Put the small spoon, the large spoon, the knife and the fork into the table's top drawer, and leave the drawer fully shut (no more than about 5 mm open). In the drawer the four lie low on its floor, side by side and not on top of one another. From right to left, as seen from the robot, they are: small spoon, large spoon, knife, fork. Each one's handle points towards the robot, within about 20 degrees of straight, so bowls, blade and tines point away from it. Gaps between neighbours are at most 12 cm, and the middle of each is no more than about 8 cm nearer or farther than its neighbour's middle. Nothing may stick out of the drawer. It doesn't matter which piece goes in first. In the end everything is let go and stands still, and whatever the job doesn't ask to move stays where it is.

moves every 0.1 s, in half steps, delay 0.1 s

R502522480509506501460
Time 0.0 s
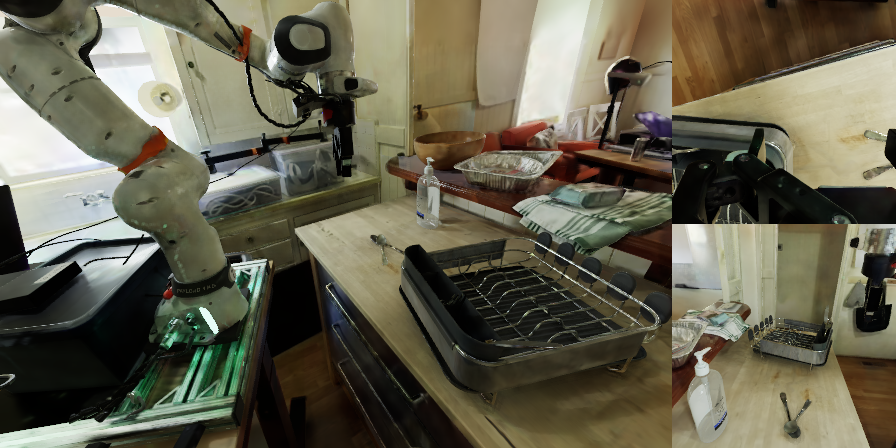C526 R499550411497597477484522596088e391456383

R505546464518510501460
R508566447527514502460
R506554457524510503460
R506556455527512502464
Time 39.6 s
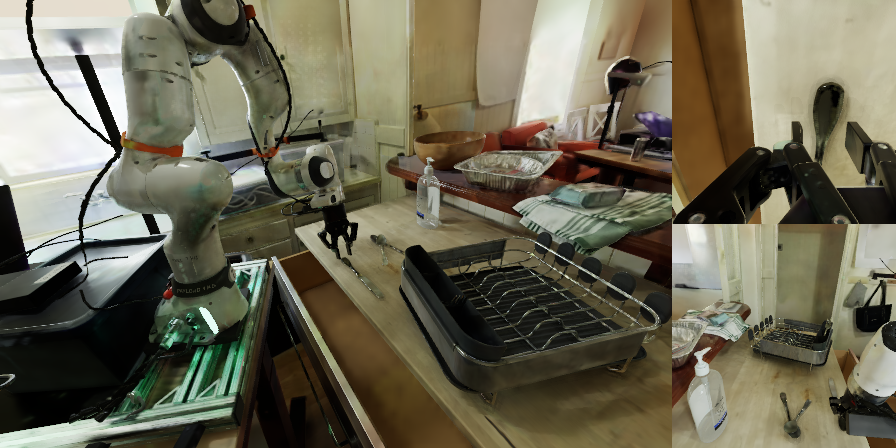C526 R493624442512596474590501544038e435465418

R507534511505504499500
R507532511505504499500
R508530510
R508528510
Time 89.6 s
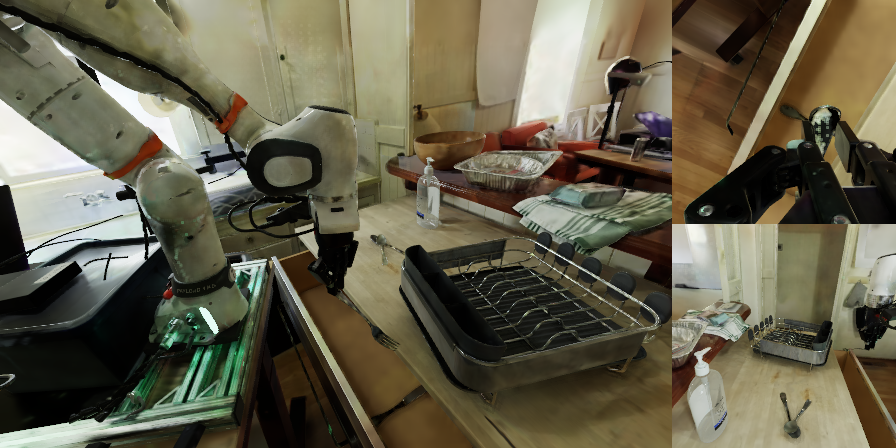C526 R488598367491599504560503580022e402459351

R472582488504492500490
R475586488504490500490
R472596484506490501490
R474582489503492502490
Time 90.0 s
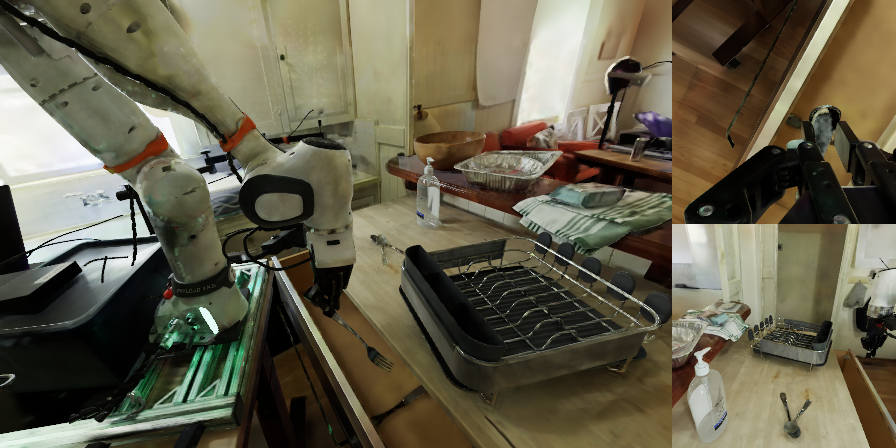C526 R485610364490599508557499582022e413458354

R487584487501488503490
R500588488498480503490
R512594488499476502490e629546450
R528594491499462497490e621562420
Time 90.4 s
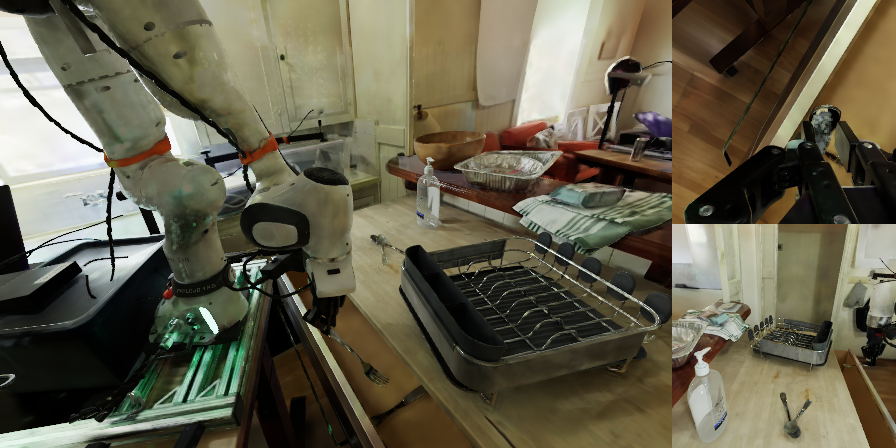C526 R483618362487599508554500584022e428457357

R539600497500448496490e617576399
R539604509501440494490e617584392
R540610523503434495490e619592389
R537612536506432494490e614598393
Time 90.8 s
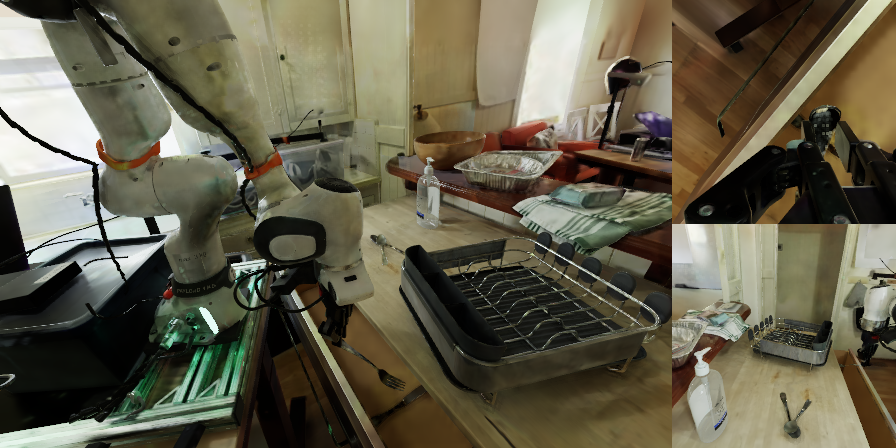C526 R490624358491600501533502594022e437462351

R537606543506436494490e603598403
R536596545509442493490
R537586543508448491490
R529594538508450491490
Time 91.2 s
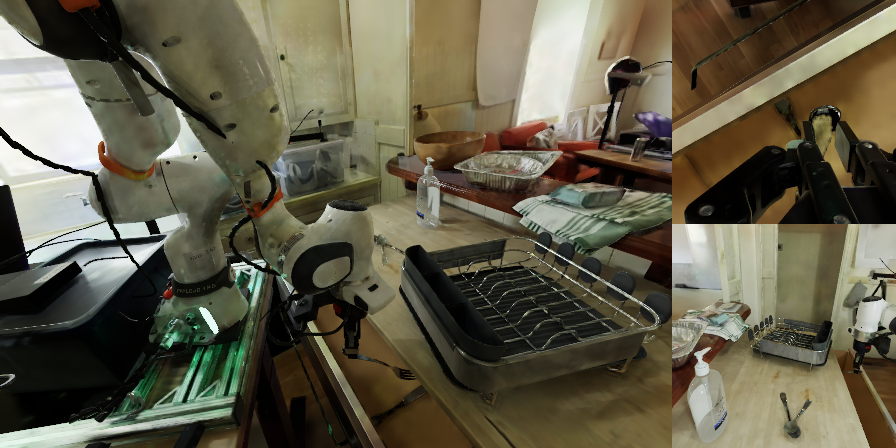C526 R496636360494600497499502600022e449473341

R520604537508450491490e554614411
R508588537510466494490e534602415
R498596536511472497490
R492602533512472495490
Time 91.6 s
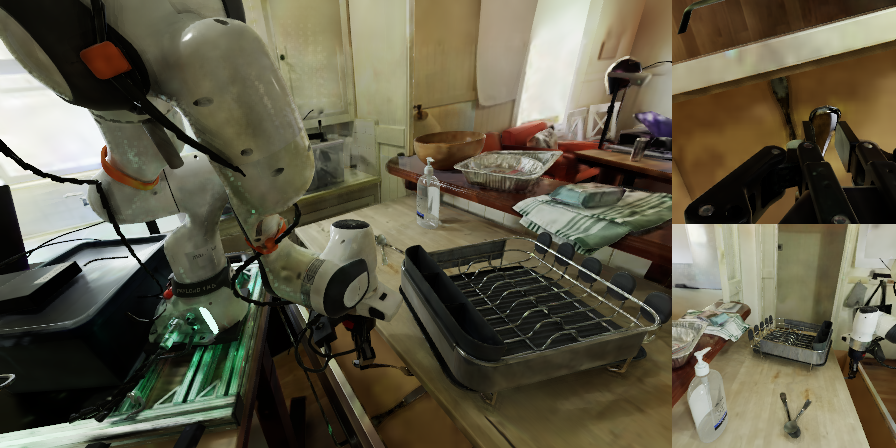C526 R500647360499600496476503597022e455484332

R490608533512470495490e512630409
R487590534511480497490e500612421
R485586538513482498490
R487578539513482498490
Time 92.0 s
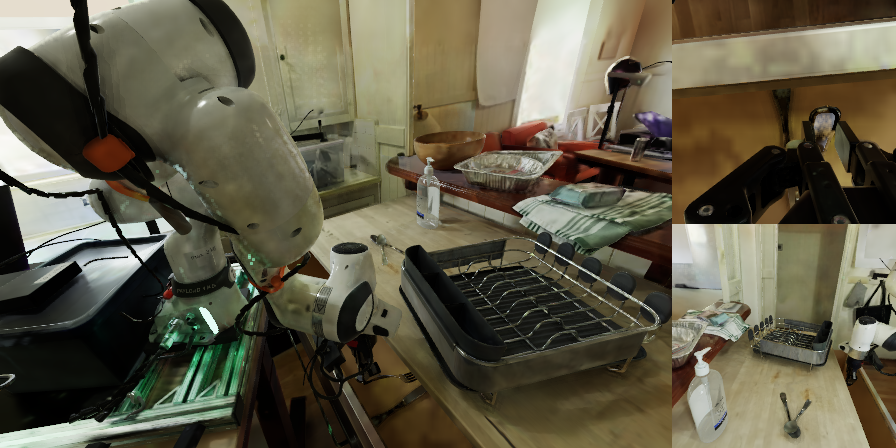C526 R500658359501600497464503593022e456496323

R488570537511480497490e490594446
R487564539510482499490e487588451
R484556539510484499490
R484548539511486497490
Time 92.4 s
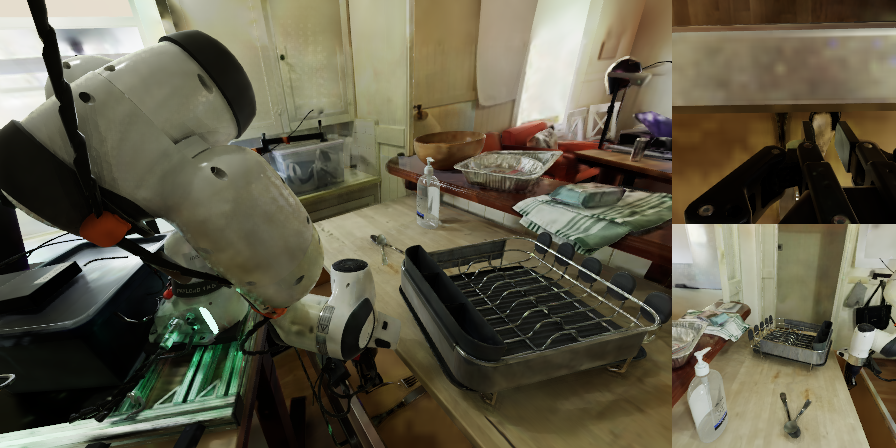C526 R500666359502600497457503590022e456506317

R484536539510488499490
R484530539510492499490e481554470
R484530539507494500490e479552472
R484530539507496500490
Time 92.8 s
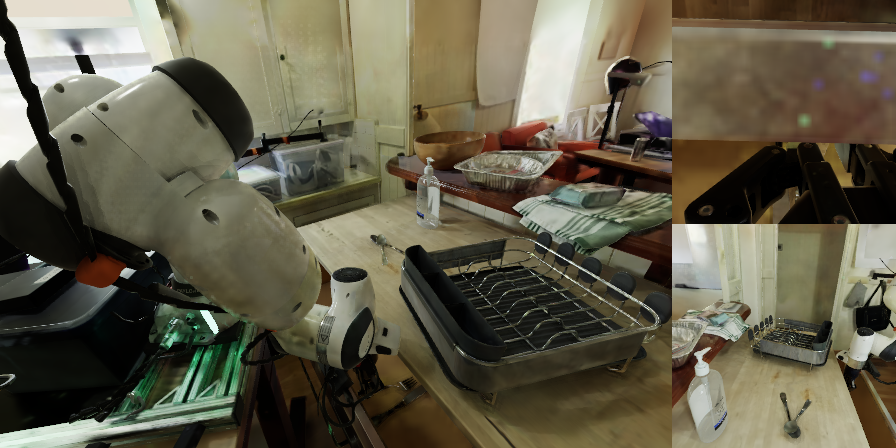C526 R500669359503600498454503589022e454511314

R483532541510496499490
R483530541510496499490
R483526541509496501490e486544480
R481522540509496501490e487540483
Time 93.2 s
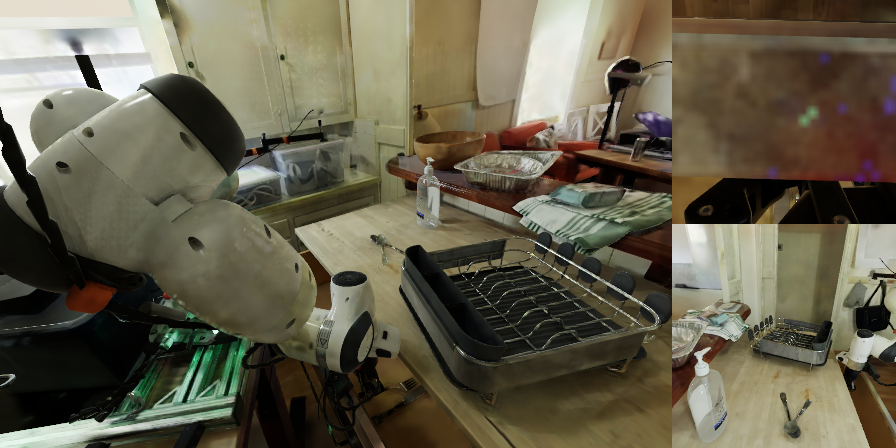C526 R500671359503600498454503589022e452514312

R481520540509496501490
R481518540509496501490
R481516540507496500490
R483514537506496501490
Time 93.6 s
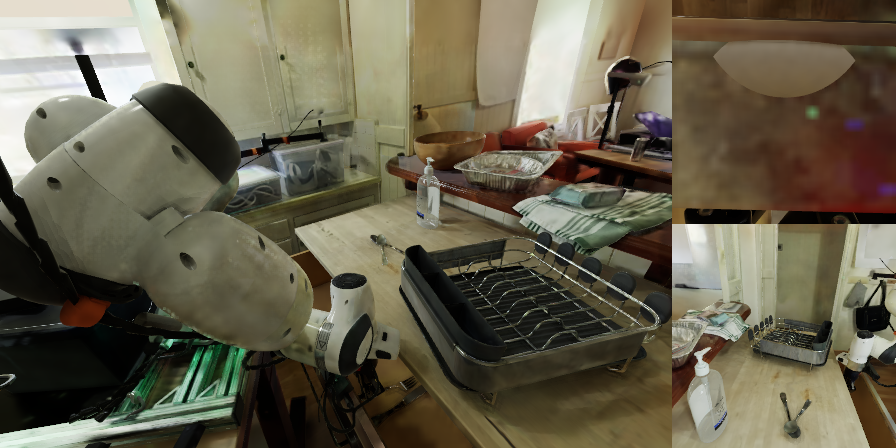C526 R500673361503600500453502588022e451517310

R487510527
R492504514
R496498502
R499496495
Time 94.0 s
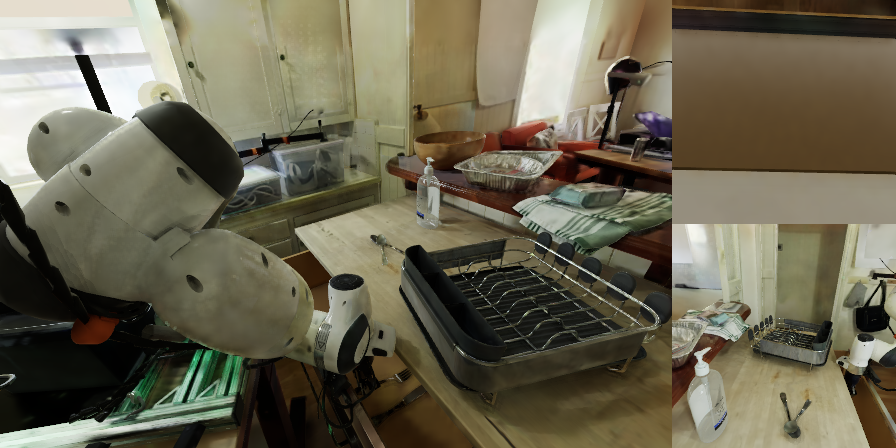C526 R498674365503600502452499588022e451520310

R500494493
R500494493
R500494496
R500494496
R500494496
R500494496
R499494497
R500496500
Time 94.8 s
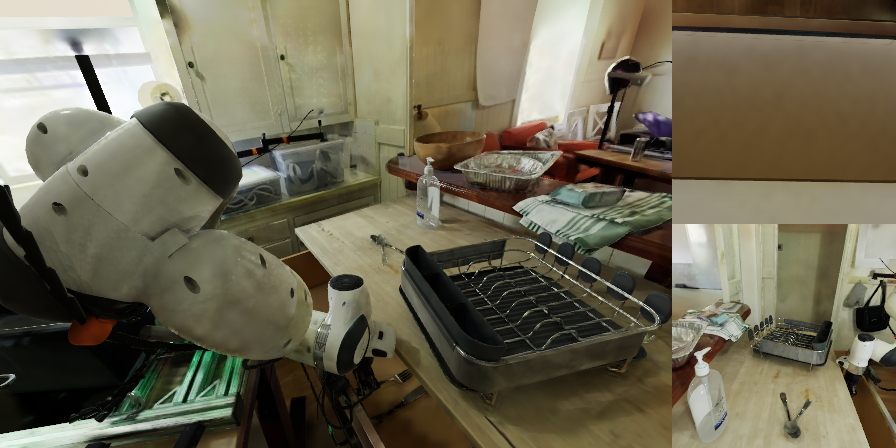C526 R498674364503600502453500588022e451520310

R499496502
R498496503
R498498503
hold
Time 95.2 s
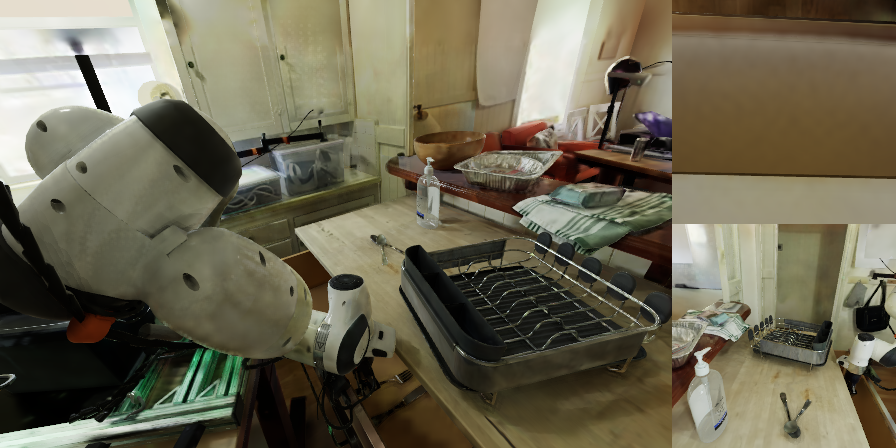C526 R498674364503600502453500588022e451519310

hold
hold
hold
R502500501500500500516
R502500501500500500516
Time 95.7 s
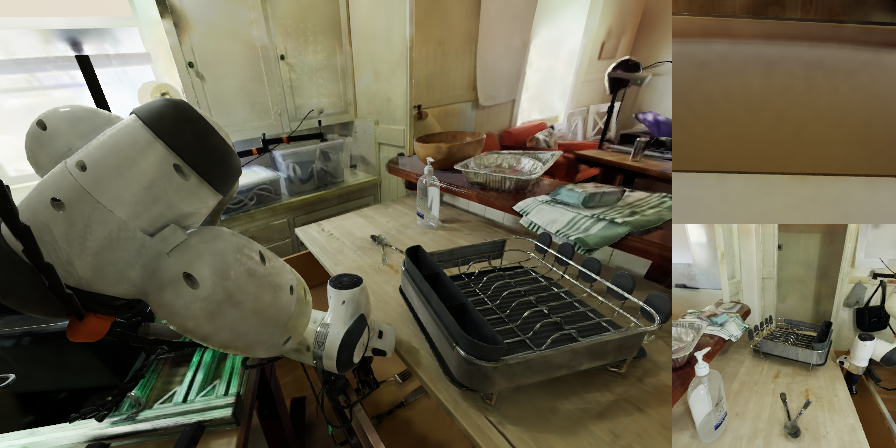C526 R498674364503600502452500588022e451519310

R502500501500500500516
R502500501500500500509
hold
hold
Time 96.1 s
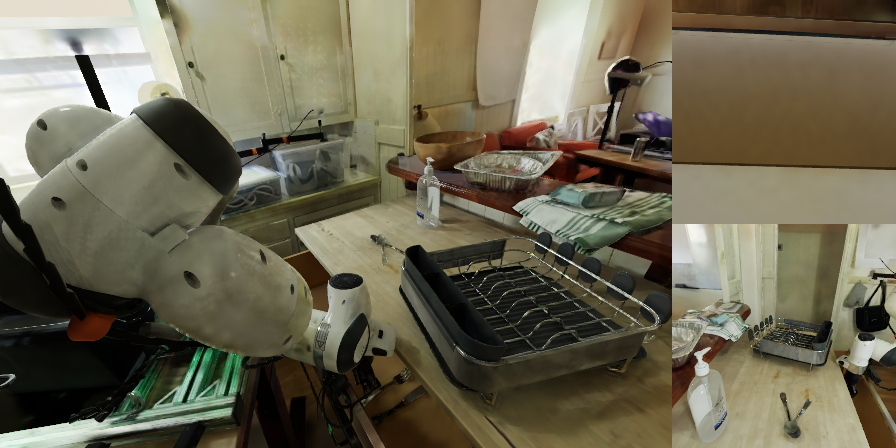C526 R498674364503600502452500588038e451518310

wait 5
R500456500500504500500
R498412499
R498370499500506500500
R494342494e439352529
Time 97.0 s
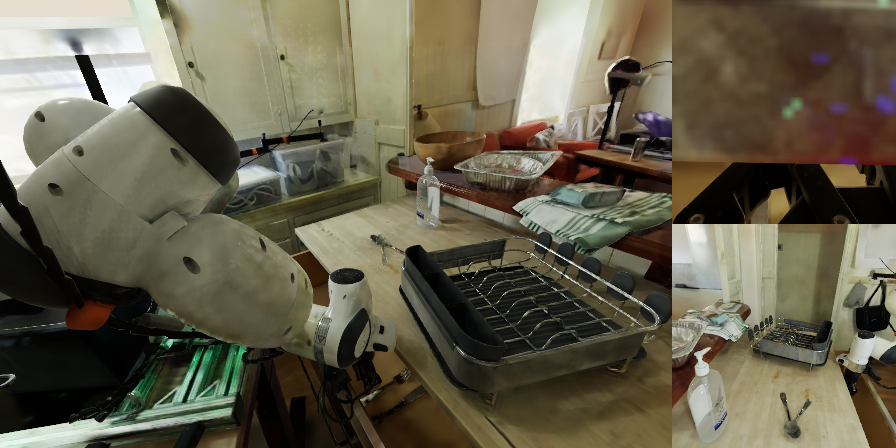C526 R500667366503600503454499589038e449512312

R481334501496490502500e431342543
R469336510498478503500
R457344521498466503500
R458350529496460502500
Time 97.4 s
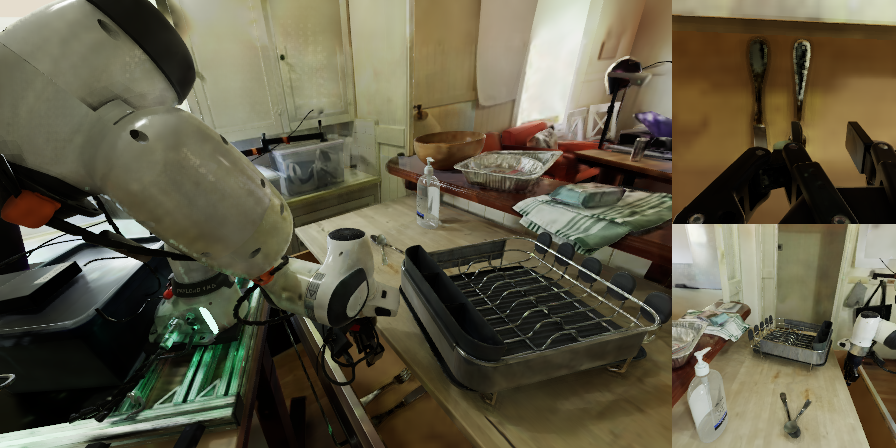C526 R501643369503600504449499586038e442492318

R460358541497454501500
R461364551496450500500e420366608
R462380566497448498500e419392594
R462396577498448499500
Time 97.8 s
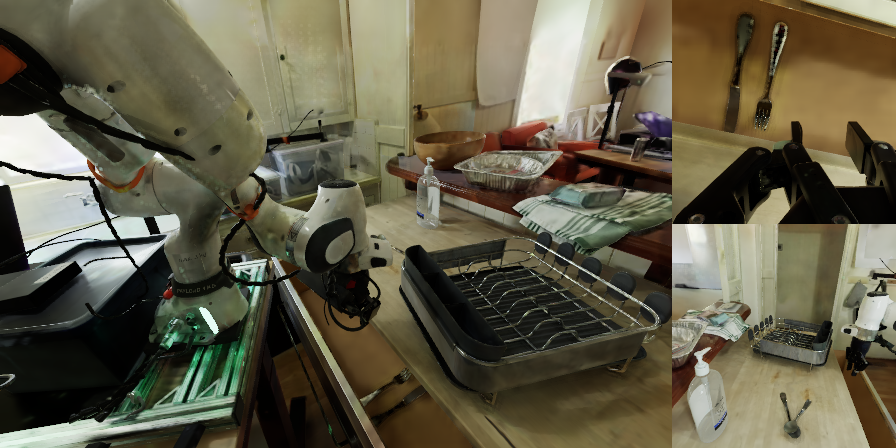C526 R499622379504600505431499572038e434474330

R466422577500454500500
R477442575500460500500
R487450574503464499500
R495454576505466499500e481520466
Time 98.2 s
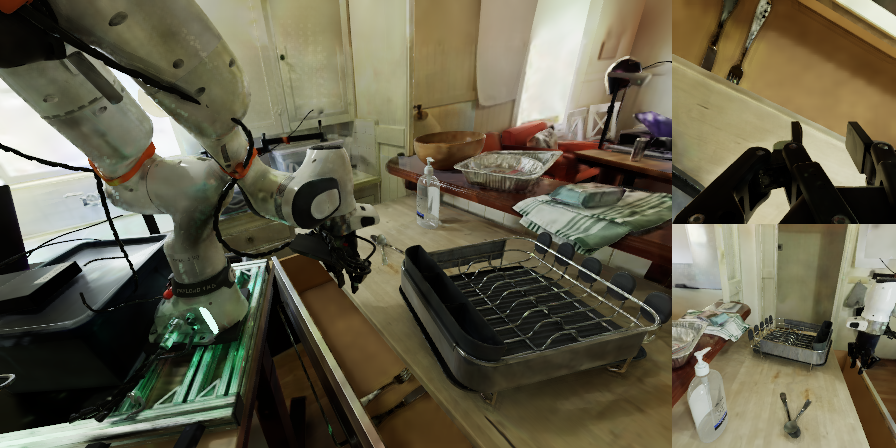C526 R494612392503600504417501556038e428466338

R498454582508466498500
R501456582510468499500
R501462566509476501500
R503466558509478501500
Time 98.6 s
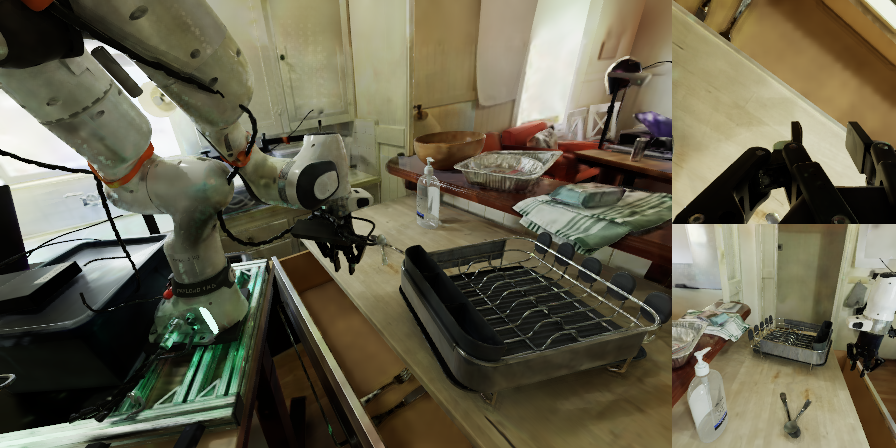C526 R493607403504600505410501543038e428467337

R506468550509482501500
R509468545507482500500
R510470538506484501500
R513472533504486500500e506530462
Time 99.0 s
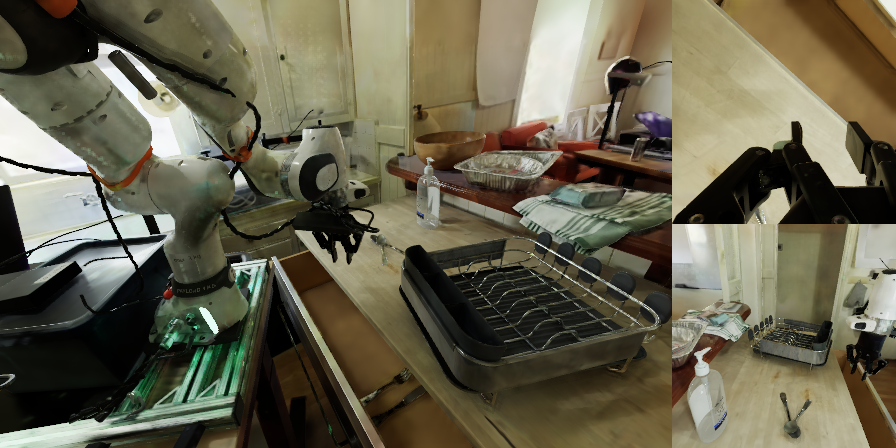C526 R492605410503600507407501536038e430468336

R514474527504488500500e506530462
R515474525505490499500
R517474522505492499500
R517474519505492499500
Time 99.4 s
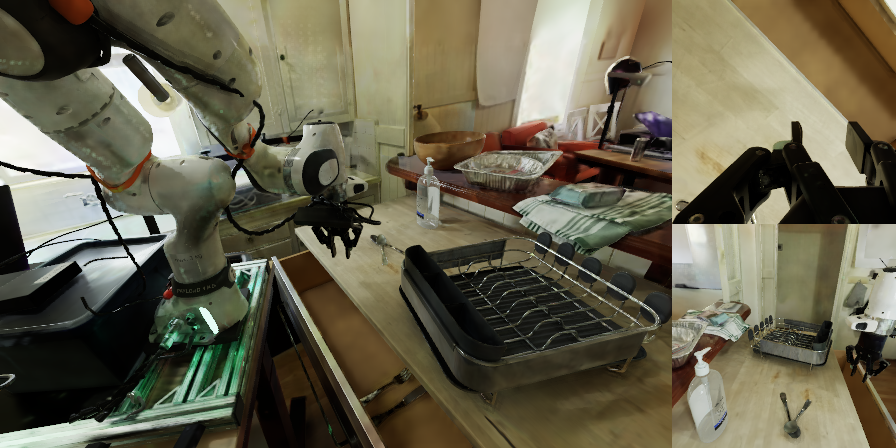C526 R492604414503600508405501532038e431469335

R517476519504492500500
R515478514504492500500
R516480509504494500500
R516482505
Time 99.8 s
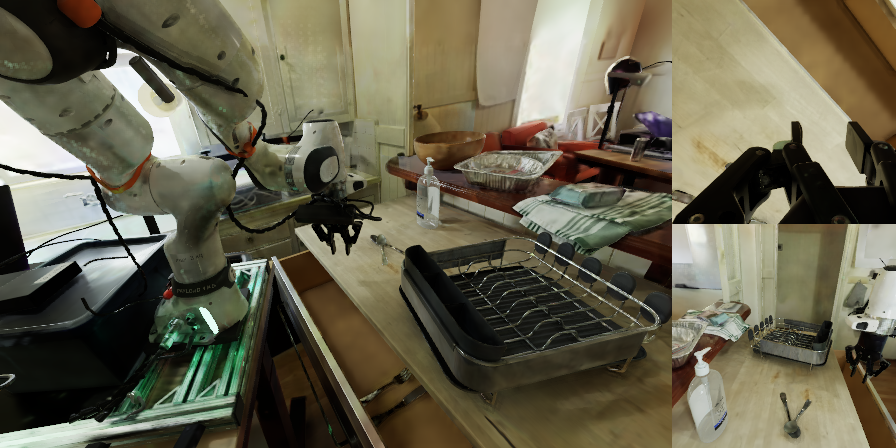C526 R492603416503600508404501530038e432470334

R517482503
R515482502
R515482502
R512484503
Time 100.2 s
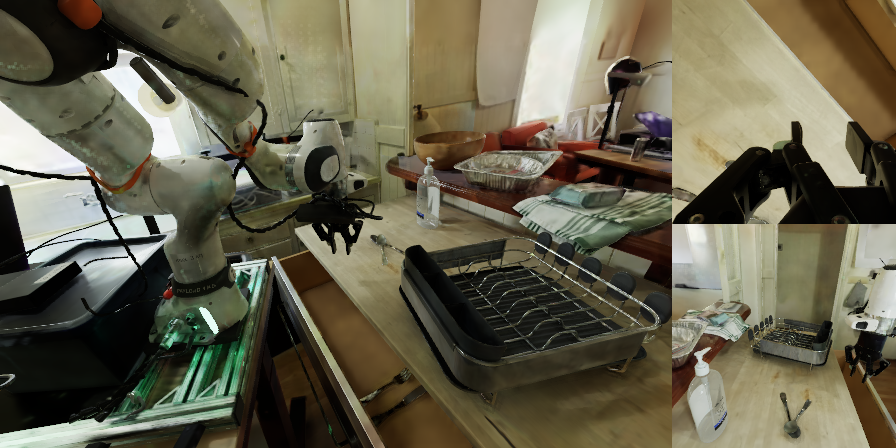C526 R493602416503600509404501529038e432470333

R508488502
R503494502
hold
hold
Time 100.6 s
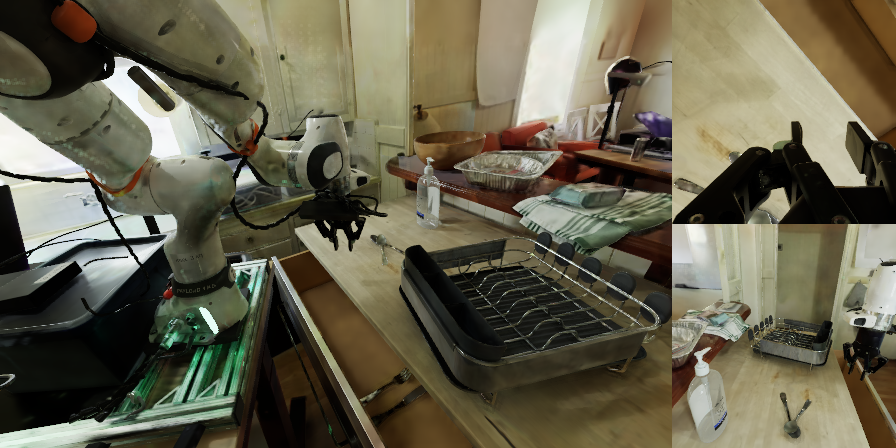C526 R494600417503599511404500528038e432472331

R499502495
R499502495
R499502495
R499502497
hold
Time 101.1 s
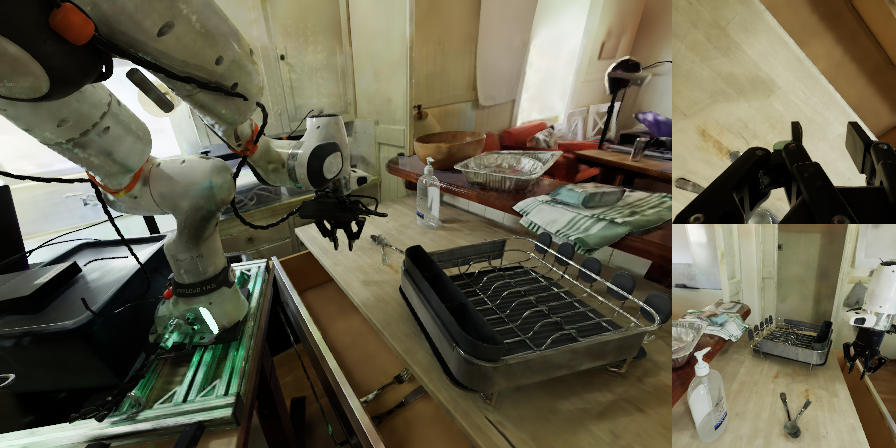C526 R494600416503599511404500528038e431472331

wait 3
R502500497e499492509
R510494494498500499500e494486518
R527482490498500496500e487474530
R546470485495502492500e481462544
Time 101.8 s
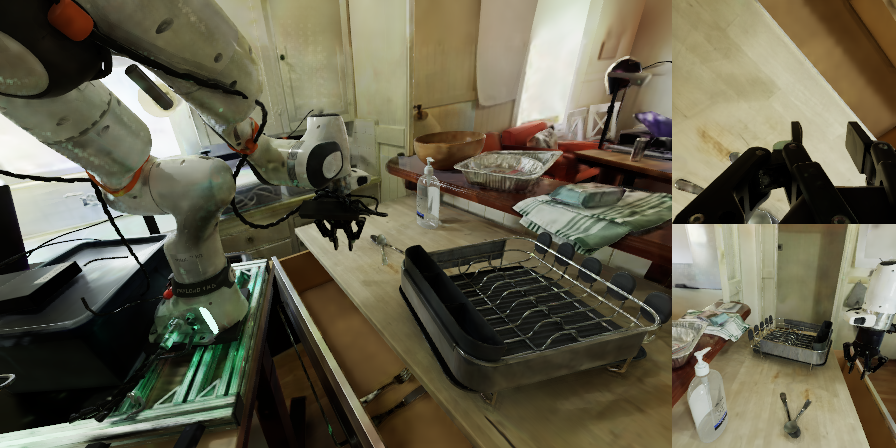C526 R494600416502599510404499528038e430471333

R567458481494502490500e476450565
R582448483494502487500e473440586
R591446486493500484500e477434607
R596446491491498483500e482432626
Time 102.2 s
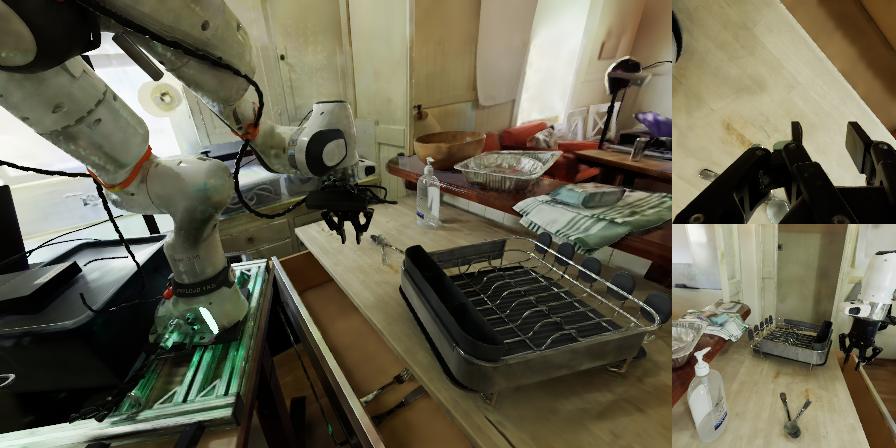C526 R502592414506599509404503529038e426465340

R597454501489496484500e492434644
R595466512488494486500e505442658
R594480525489492487500e519452669
R590500537490490489500e533464673
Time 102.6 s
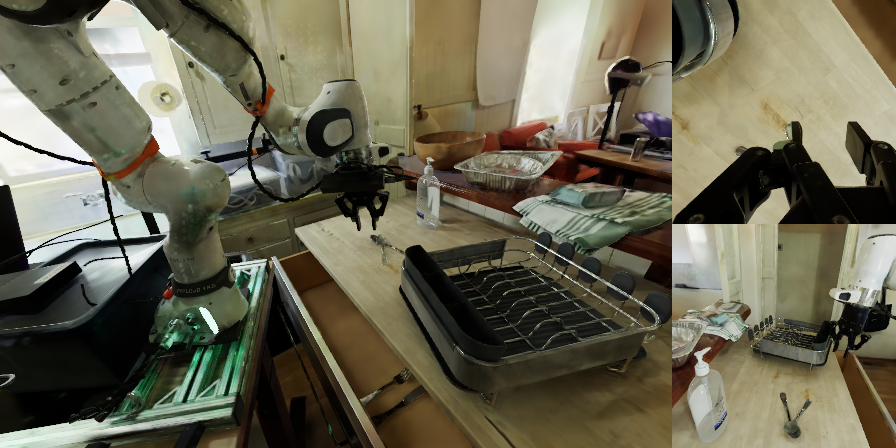C526 R513584416511599507404509527038e424457358

R585520545491488492500e549480673
R578542553494488494500e563494665
R570562559497488498500e577510654
R559580565500488500500e585522640
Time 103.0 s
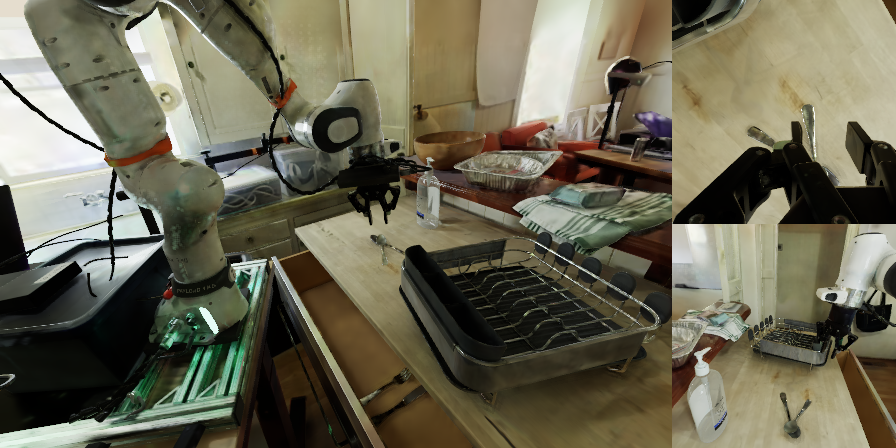C526 R521588424511599507403509521038e429454379

R549592566502488501500e592534624
R539598567505490503500e594542604
R531598565507492504500e591546586
R525592561509494505500e585548568
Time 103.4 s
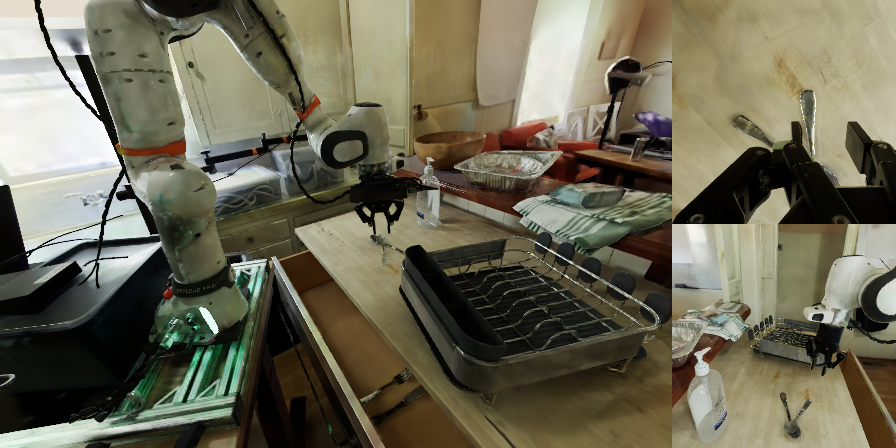C526 R522602434506599510401504517038e440458395

R520582556510496503500e576546552
R517566550511498502500e566540538
R518550541509500501500e551532528
R521530528505500499500e535524516
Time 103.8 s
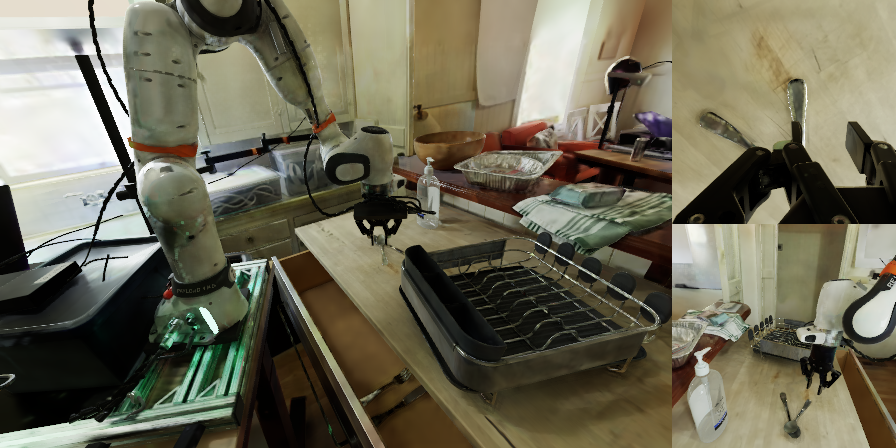C526 R521615441501599515401498515038e449464402

R525512517e520514509
R526498511503500495500
R525492508504500493500
R524490507502500492500
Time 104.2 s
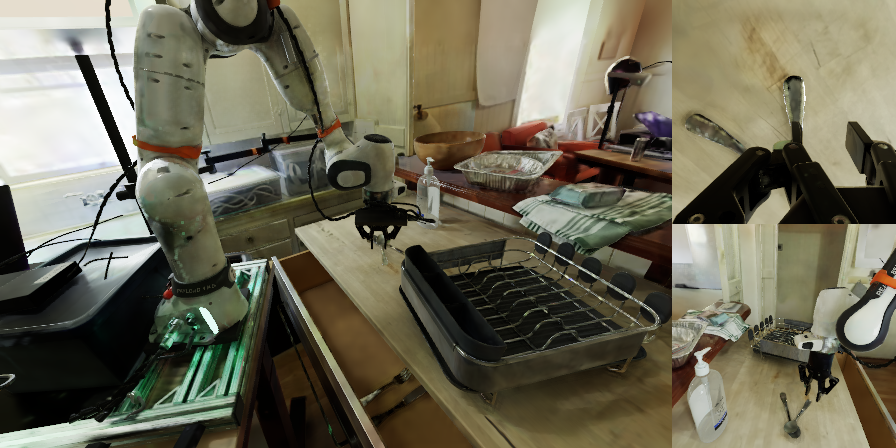C526 R521617442500599516401497515038e453466404

R524490507501500494500
R522490506501500494500
R518492506
R512496503
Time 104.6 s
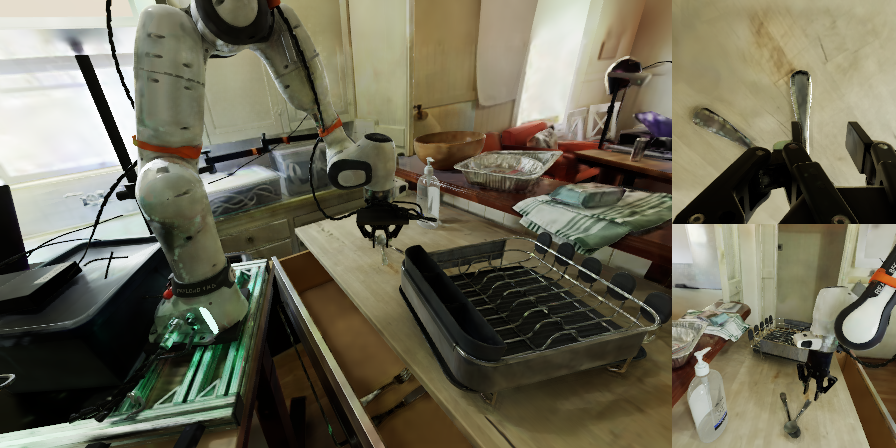C526 R523616443502598517401499515038e453466403

R506498501
hold
hold
hold
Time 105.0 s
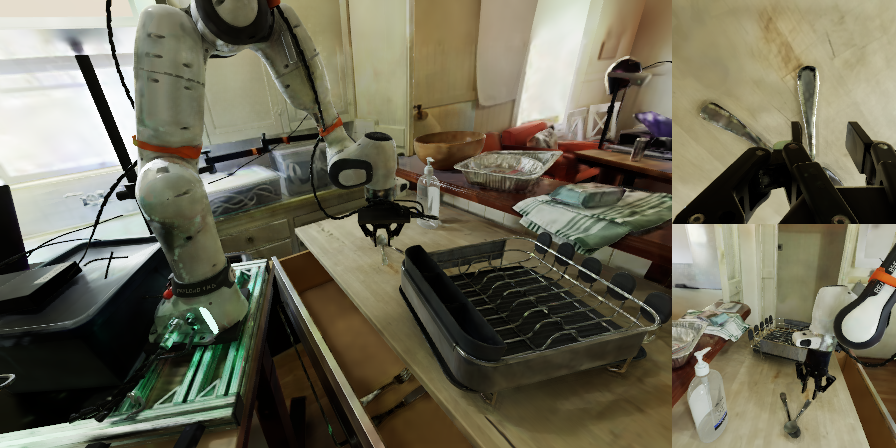C526 R524616443502598517401500515038e453466403

hold
R501522494500492500500
R503540490500484500500
R507552488500480500500
R508542491500486500500
R509538496500490500500
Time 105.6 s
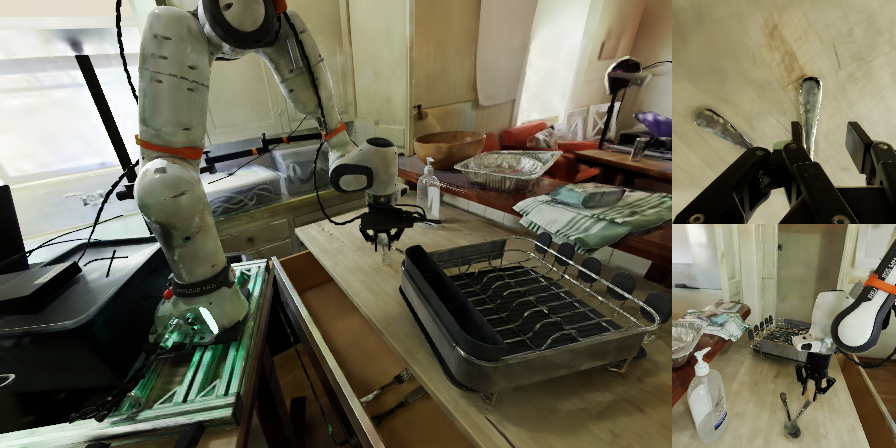C526 R524621441501599517400500507038e456468404

R506530501500494500500
R504526505500494500500
R502524504
R502522504
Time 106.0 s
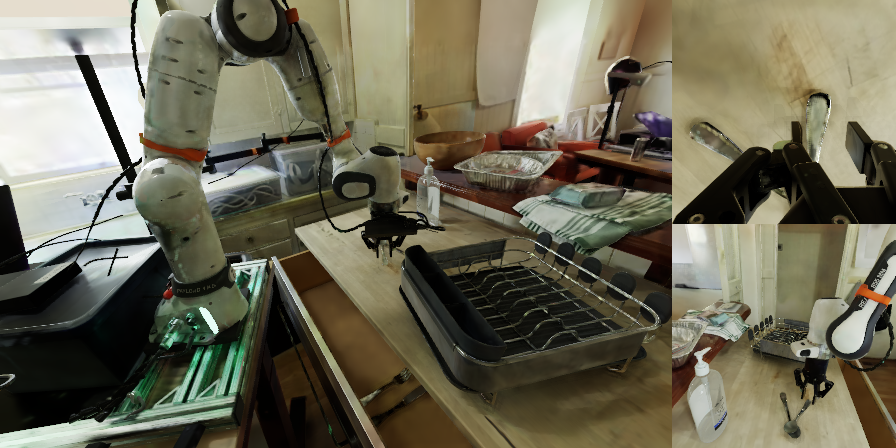C526 R524626441500599517400500503038e460471405

R503518502
R503514502
R503510502
R501508503
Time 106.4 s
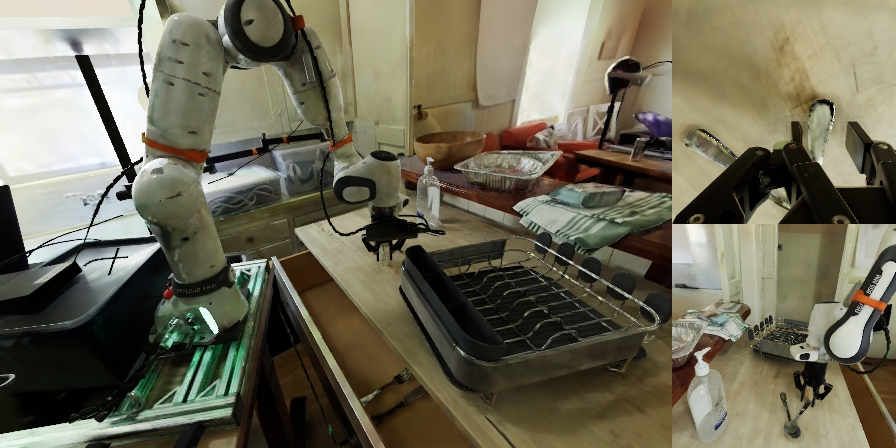C526 R525628441500599517400500503038e462473406

R501508503
R501508503
R501508503
R502506501
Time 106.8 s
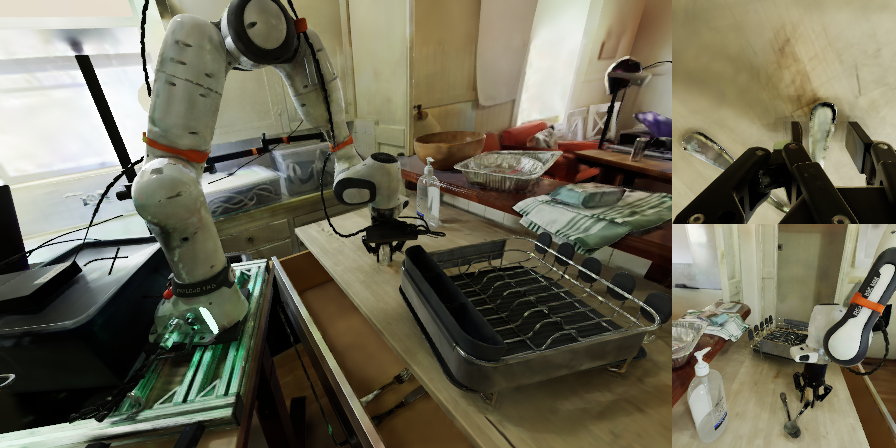C526 R525629441500599517400500503038e463473406

hold
hold
hold
R499502502500500500462
R499502502500500500462
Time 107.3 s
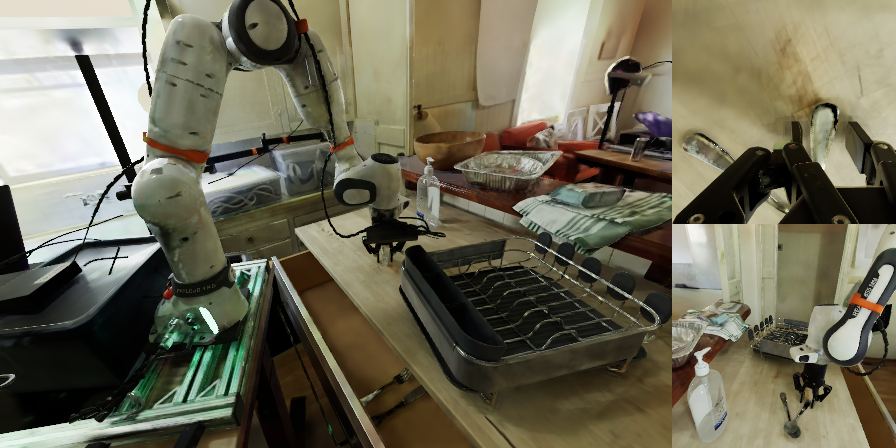C526 R525629441501599517400500503035e463474406

R497502501500500500465
R497498498500500500474
R497498498500500500482
R497498498500500500482
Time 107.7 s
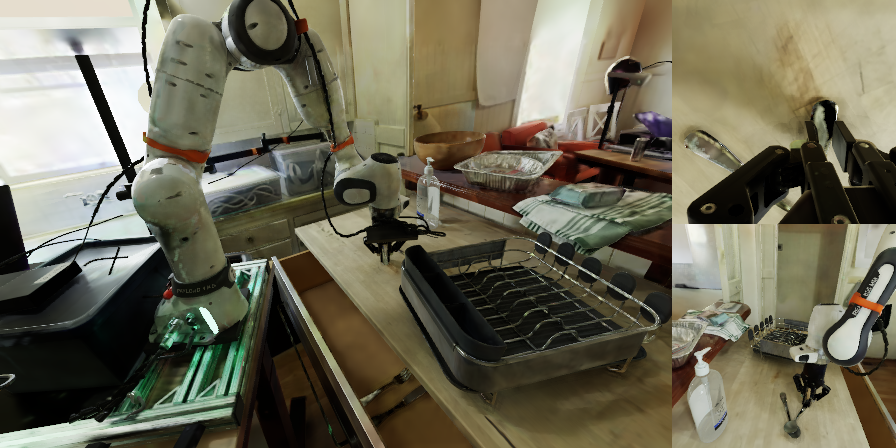C526 R525629442501598517400500503018e462473406

R497498498500500500482
R497498498
R497498498
R497498498
R497498498
R497488498
R497476498
R497458498
R495440497
R493444496
R486454496
R481468496
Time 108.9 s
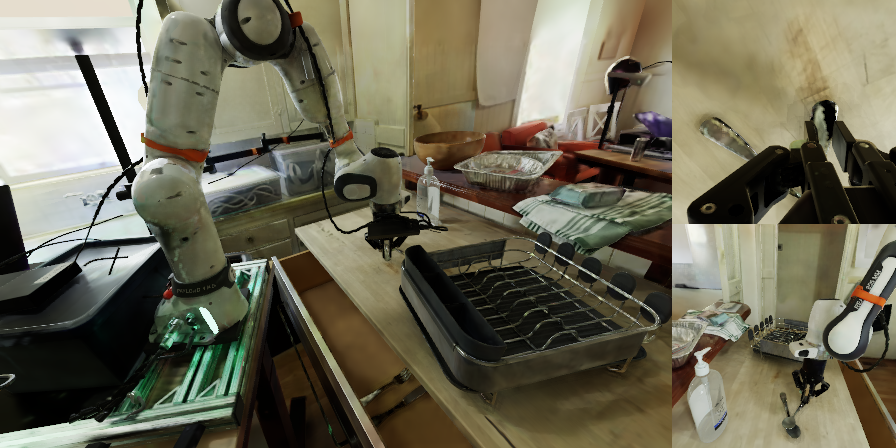C526 R527624442503598518400502503018e461471405

R481478496497500505490
R482484494497500505490
R484486495497500505490
R488486497
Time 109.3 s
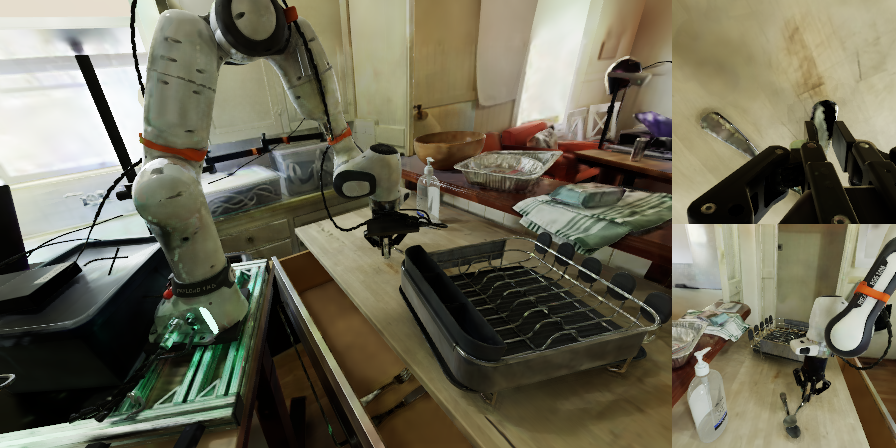C526 R526623441502598518400501502018e459470404

R491488499
R496492500
R498496499
hold
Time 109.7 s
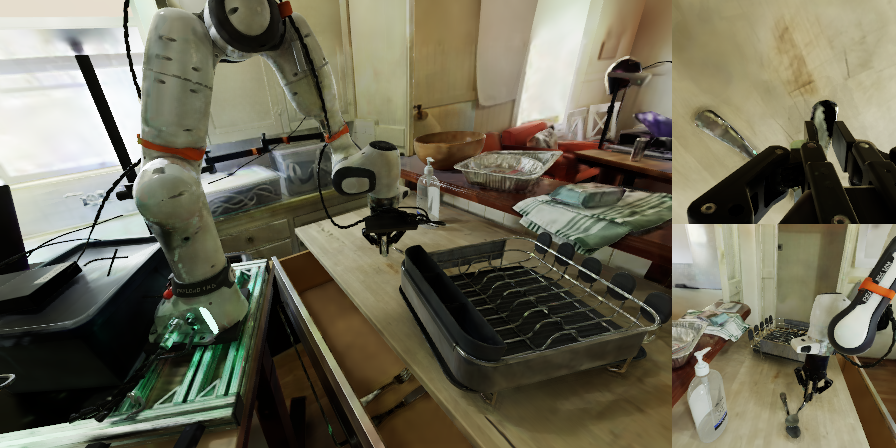C526 R524621441501598517400500503018e457469404

hold
R502504501
R502504501
R502504501
R502504501
R502504501
R502504501
R502504501
R488476512500488500490
R474450524500476500490
R466450531500464500490
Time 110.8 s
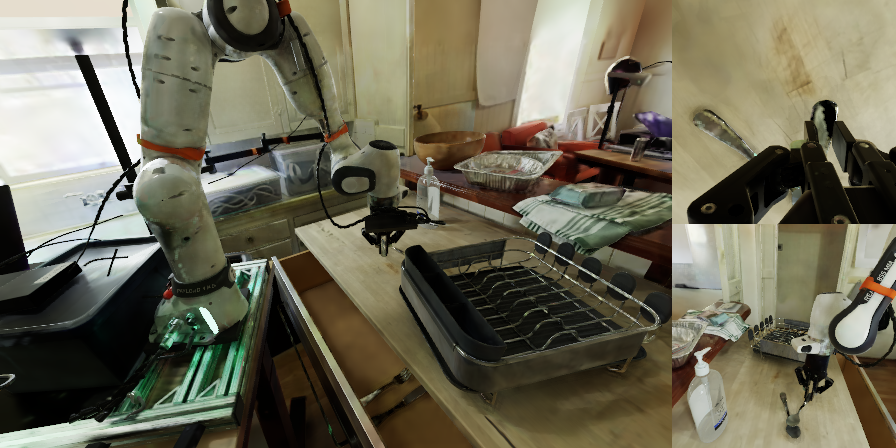C526 R523620442499599517400500499018e456468403

R462456533502454501490
R459474530502448501490
R460492525503446499490
R461514523501444498490
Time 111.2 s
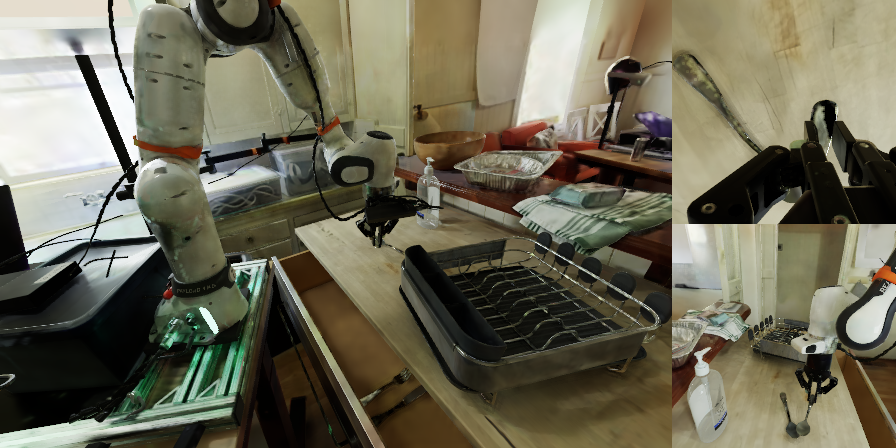C526 R518616448495599516403499476018e453466403

R461528523501446498490
R471526518500458500490
R481534512502470501490
R491536507503478499490
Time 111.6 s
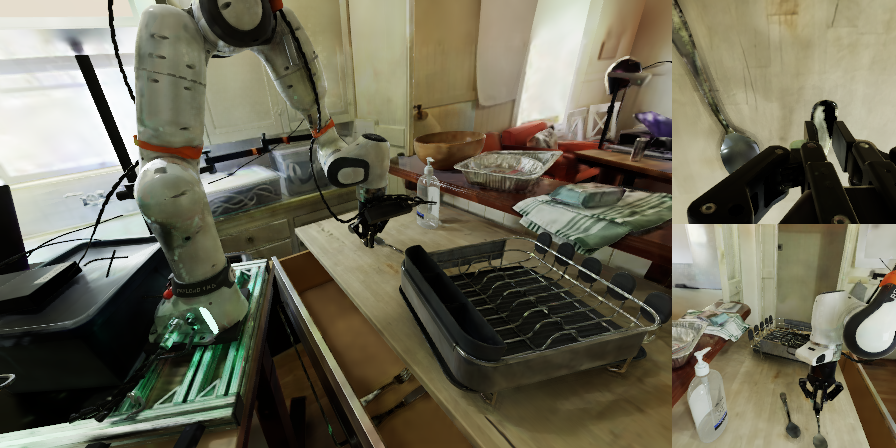C526 R513619450492599514410499456018e454467404

R497536505503484499490
R503534506504488498490
R508528510505490496490
R513526510505492496490
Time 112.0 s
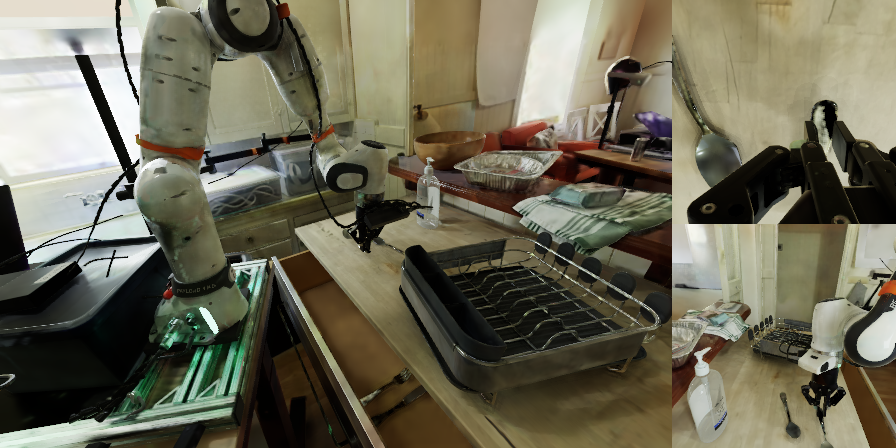C526 R510623450489599513413497451018e456468406

R516524509505494496490
R517520510505496496490
R520520509505498496490
R519520511505498496490
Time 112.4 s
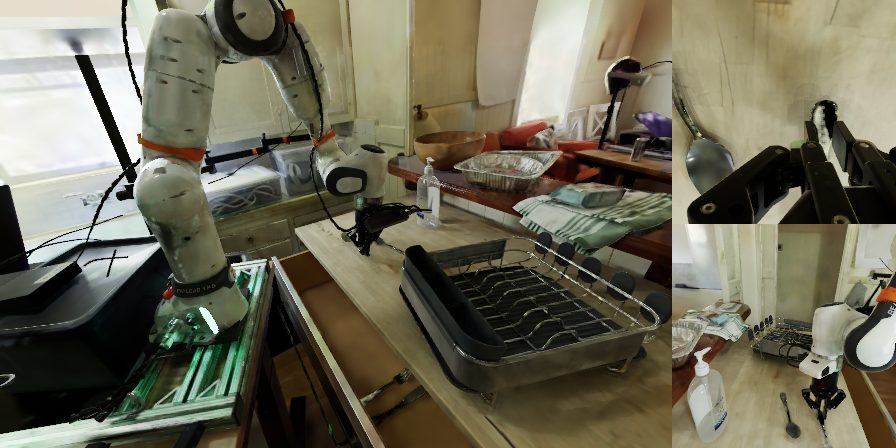C526 R509626450489599513414497450018e457470406

R519516511505498496490
R519512511505498496490
R519508511505498496490
R519506511505498496490
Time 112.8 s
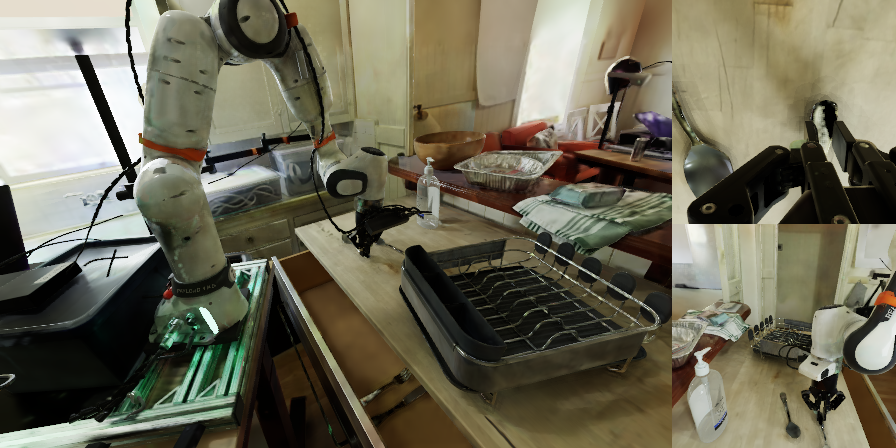C526 R510627450489599513414497450018e458470407

R519506511505498496490
R517506510505498496490
R514506508
R509506505
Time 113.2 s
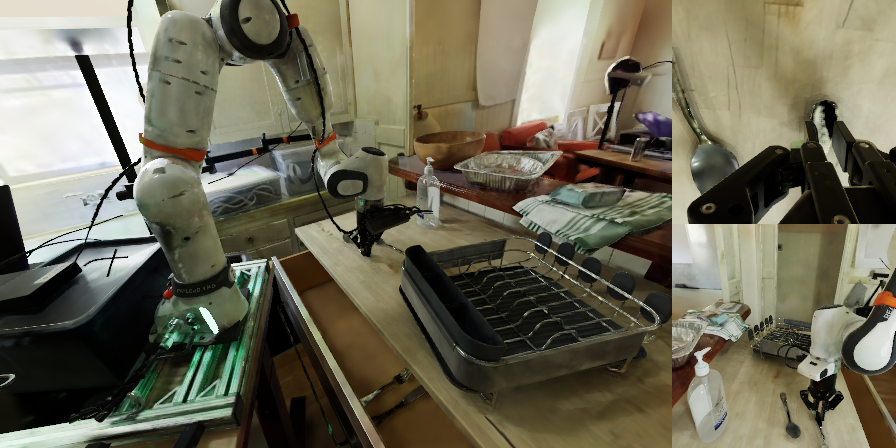C526 R511627451491599514414499449018e459471407

R504504505
hold
hold
hold
